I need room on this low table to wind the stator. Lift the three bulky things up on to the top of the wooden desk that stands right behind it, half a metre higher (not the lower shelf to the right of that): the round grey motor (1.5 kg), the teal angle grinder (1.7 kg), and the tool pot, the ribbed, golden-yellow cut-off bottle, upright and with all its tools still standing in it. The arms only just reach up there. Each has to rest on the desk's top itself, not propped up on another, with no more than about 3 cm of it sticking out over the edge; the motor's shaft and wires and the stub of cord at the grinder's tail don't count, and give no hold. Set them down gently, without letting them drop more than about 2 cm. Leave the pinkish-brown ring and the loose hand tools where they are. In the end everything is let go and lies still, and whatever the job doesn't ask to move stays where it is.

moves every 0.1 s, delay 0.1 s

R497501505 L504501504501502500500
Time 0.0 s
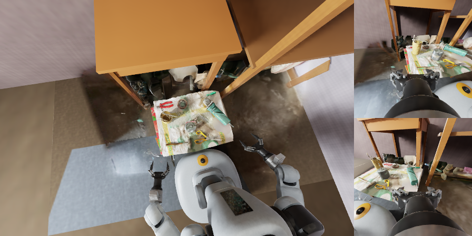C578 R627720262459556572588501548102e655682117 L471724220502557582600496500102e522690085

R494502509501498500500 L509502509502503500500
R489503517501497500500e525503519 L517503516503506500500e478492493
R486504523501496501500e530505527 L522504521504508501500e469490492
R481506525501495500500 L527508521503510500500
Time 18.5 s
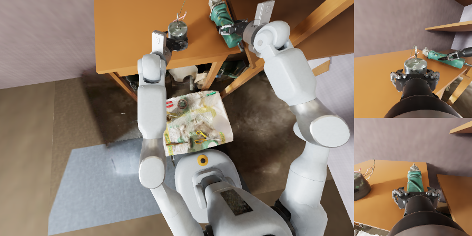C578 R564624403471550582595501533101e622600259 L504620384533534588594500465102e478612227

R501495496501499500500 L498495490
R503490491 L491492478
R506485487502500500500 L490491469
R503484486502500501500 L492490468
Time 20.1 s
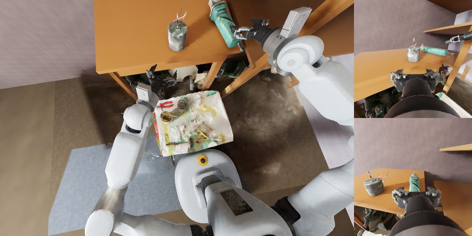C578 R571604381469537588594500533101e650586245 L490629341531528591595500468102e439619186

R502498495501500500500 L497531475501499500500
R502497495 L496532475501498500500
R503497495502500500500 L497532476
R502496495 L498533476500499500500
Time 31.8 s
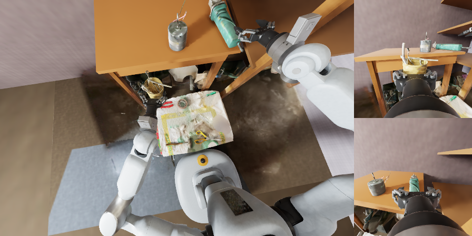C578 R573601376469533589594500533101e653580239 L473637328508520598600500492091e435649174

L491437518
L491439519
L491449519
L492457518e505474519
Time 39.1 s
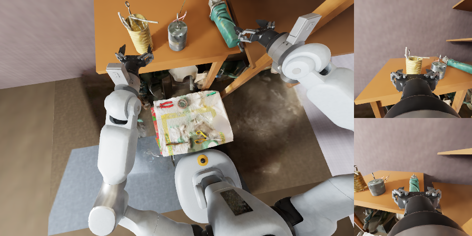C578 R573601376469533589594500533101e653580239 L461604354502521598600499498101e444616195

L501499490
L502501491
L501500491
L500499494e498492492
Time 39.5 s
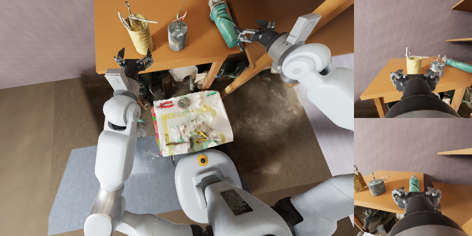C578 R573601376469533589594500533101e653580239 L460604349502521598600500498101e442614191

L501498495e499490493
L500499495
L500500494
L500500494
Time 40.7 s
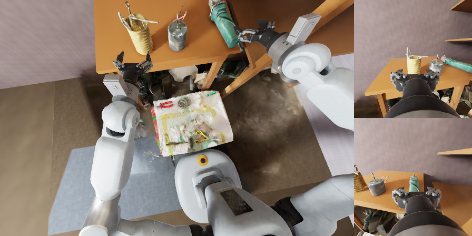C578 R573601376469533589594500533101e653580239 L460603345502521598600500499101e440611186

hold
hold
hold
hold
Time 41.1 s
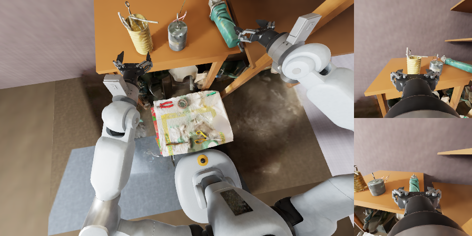C578 R573601376469533589594500533101e653580239 L460603345502521598600500498101e440611186

hold
hold
hold
hold
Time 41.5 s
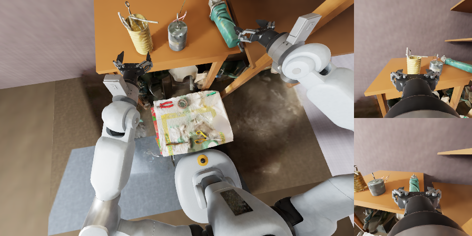C578 R573601376469533589594500533101e653580239 L460603345502521598600500498101e440611186

hold
hold
hold
hold
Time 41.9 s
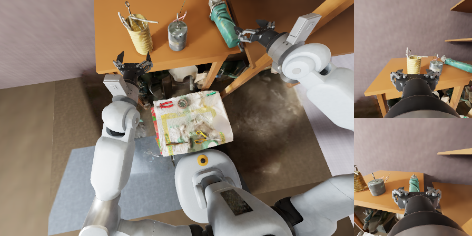C578 R573601376469533589594500533101e653580239 L460603345502521598600500498101e440611186

done
